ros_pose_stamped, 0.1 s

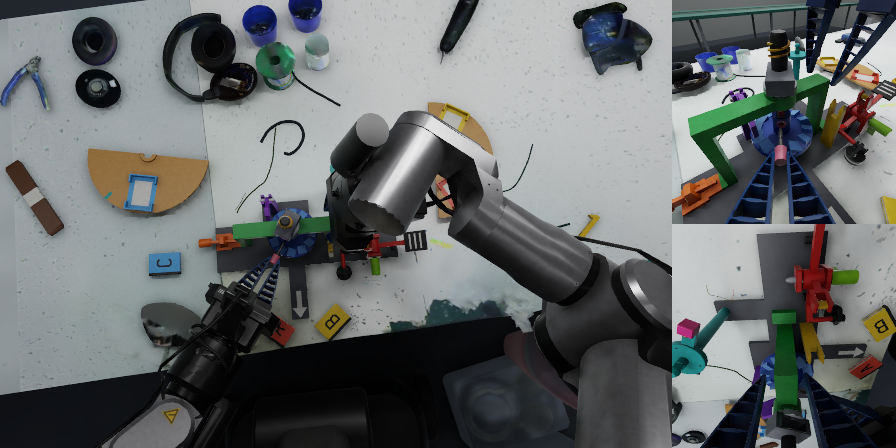R 370 -59 126, 1 28 -96, -100 2 -1, 38. L 314 43 81, 79 -52 -33, -55 -83 0, 11. Camera 241 -57 859, 17 -2 -99, -11 -99 0
right_pose: {position: {x: 0.3696, y: -0.0594, z: 0.1262}, orientation: {x: -0.695, y: 0.706, z: 0.095, w: 0.102}}
right_gripper: {position: 0.0380}
left_pose: {position: {x: 0.3143, y: 0.0426, z: 0.0806}, orientation: {x: 0.782, y: -0.235, z: 0.553, w: 0.166}}
left_gripper: {position: 0.0108}

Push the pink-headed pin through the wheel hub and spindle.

right_pose: {position: {x: 0.3687, y: -0.0582, z: 0.1212}, orientation: {x: -0.695, y: 0.705, z: 0.095, w: 0.101}}
right_gripper: {position: 0.0379}
left_pose: {position: {x: 0.3144, y: 0.0428, z: 0.0807}, orientation: {x: 0.782, y: -0.235, z: 0.554, w: 0.166}}
left_gripper: {position: 0.0000}
